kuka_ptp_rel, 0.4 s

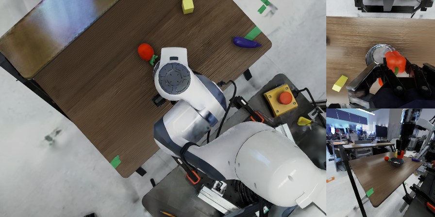R joints 5 16 -3 -134 -3 150 1, 521 20 125, 2 -3 -100, -7 100 -3, 43. Camera 457 107 1414, 3 -2 -100, -65 -76 0

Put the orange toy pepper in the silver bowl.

PTP_REL {A1 -1.85, A2 2.70, A3 -0.20, A4 2.69, A5 0.64, A6 0.02, A7 -2.51}
GRIP(3.1)
